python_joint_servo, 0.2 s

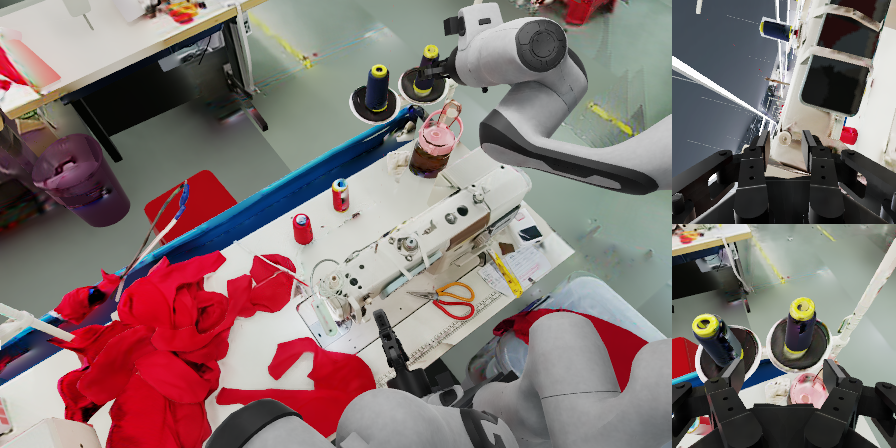R joints 57 -32 -73 -125 -62 150 -4, 599 -495 411, 65 -24 -72, -35 -94 0, 70. L joints -23 22 -55 -158 122 75 -133, 288 -122 202, 96 -26 7, 0 -26 -97, 30. Camera 143 91 1037, 40 -28 -88, -57 -82 0
right.servo_j([0.997, -0.564, -1.276, -2.187, -1.087, 2.617, -0.075])
right.gripper.move(0.070)
left.servo_j([-0.406, 0.377, -0.965, -2.757, 2.133, 1.317, -2.315])
left.gripper.move(0.030)

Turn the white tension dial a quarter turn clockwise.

left.servo_j([-0.382, 0.367, -0.944, -2.752, 2.175, 1.342, -2.308])
